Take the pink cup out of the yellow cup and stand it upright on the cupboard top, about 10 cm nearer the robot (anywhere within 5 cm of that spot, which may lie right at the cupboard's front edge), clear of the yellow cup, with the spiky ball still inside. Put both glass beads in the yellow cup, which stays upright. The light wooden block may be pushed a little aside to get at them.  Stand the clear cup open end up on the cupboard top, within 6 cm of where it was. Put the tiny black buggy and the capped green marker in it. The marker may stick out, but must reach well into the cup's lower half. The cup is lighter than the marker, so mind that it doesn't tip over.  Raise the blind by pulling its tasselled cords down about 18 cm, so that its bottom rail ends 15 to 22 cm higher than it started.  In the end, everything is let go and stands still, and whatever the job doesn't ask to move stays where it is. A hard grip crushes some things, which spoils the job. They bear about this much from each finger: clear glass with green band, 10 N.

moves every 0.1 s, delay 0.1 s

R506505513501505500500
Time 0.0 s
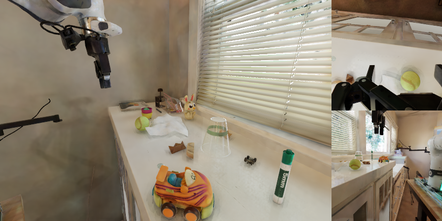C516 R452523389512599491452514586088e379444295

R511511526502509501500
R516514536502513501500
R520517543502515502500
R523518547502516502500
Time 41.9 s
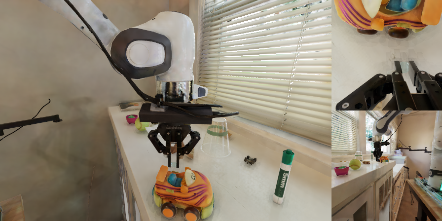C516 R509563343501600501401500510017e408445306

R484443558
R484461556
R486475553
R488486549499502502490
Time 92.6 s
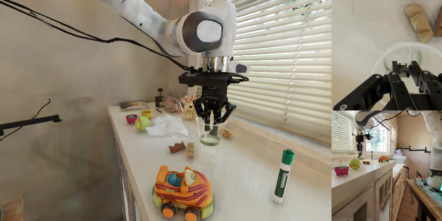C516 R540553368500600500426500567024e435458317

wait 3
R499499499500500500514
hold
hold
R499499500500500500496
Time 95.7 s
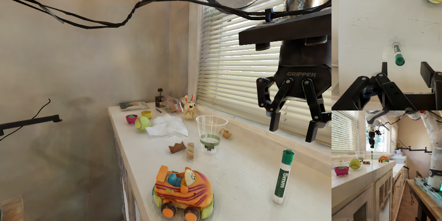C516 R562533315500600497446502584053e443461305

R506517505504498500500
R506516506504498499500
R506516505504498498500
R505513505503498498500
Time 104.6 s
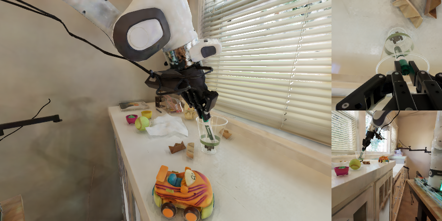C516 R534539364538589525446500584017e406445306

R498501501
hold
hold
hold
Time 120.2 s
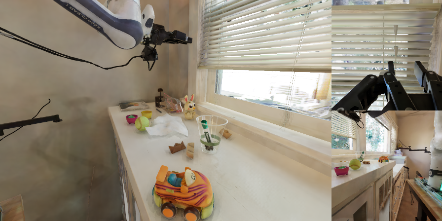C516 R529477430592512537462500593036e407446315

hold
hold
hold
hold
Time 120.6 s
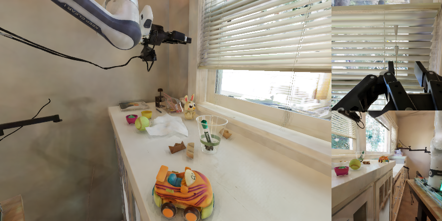C516 R528477430592511536463500593036e406446315

hold
hold
hold
hold
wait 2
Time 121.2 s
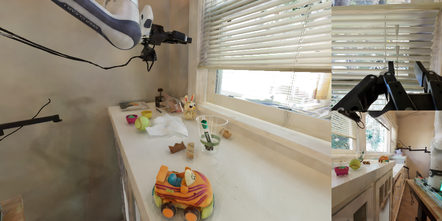C516 R529477430593511536464500593036e406446315

hold
hold
hold
hold
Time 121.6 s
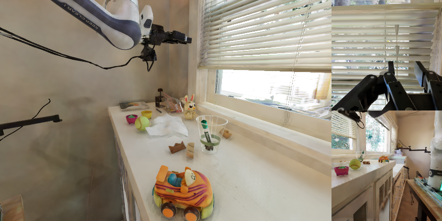C516 R529477430593511536464500593036e406446315

hold
hold
hold
hold
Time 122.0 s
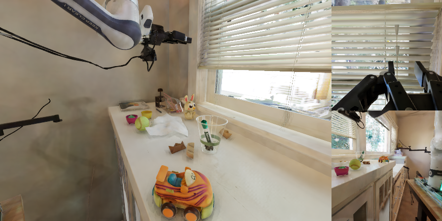C516 R529477430593511536464500593036e406446315

done
